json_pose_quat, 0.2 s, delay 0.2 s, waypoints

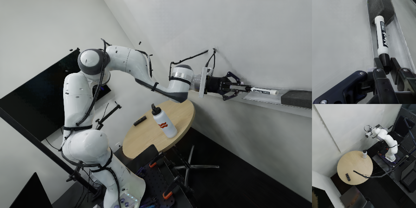R 669 -134 264, 41 -84 -35, -63 1 -78, 17. Camera 246 -612 647, 13 92 -36, 78 -32 -53
{"arm": {"position": [0.669, -0.134, 0.264], "rotation": [0.039, 0.412, -0.710, 0.570], "gripper": 0.017}}

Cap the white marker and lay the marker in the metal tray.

{"arm": {"position": [0.675, -0.133, 0.243], "rotation": [0.053, 0.417, -0.716, 0.558], "gripper": 0.000}}
